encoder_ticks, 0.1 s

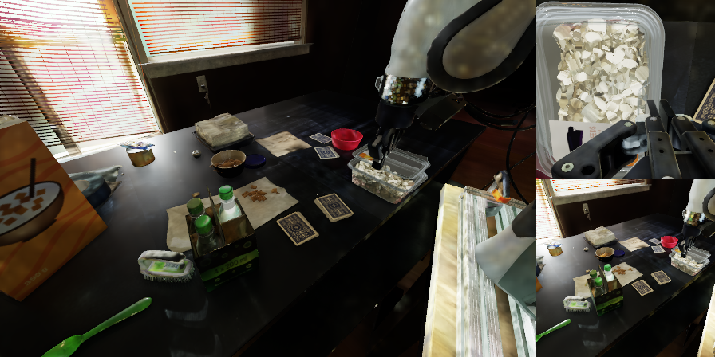R joints -7 -17 -17 -172 -17 155 9, 295 -107 108, -1 -3 -100, 27 96 -3, 7. Camera 256 426 412, 48 -64 -60, -81 -58 -4
1968,1858,1860,94,1859,3813,2148,7

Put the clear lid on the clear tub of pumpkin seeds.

1966,1899,1863,92,1854,3857,2161,0
